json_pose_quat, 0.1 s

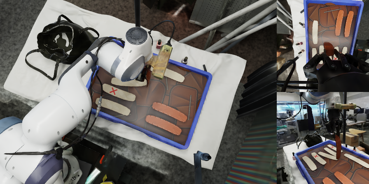R 544 -249 255, 0 -12 -99, -100 0 0, 41. Camera 229 -324 1272, 21 7 -97, 33 -95 0
{"arm": {"position": [0.544, -0.249, 0.255], "rotation": [0.042, 0.706, -0.706, 0.041], "gripper": 0.041}}

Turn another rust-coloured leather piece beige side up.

{"arm": {"position": [0.563, -0.246, 0.263], "rotation": [0.024, 0.700, -0.713, 0.021], "gripper": 0.025}}
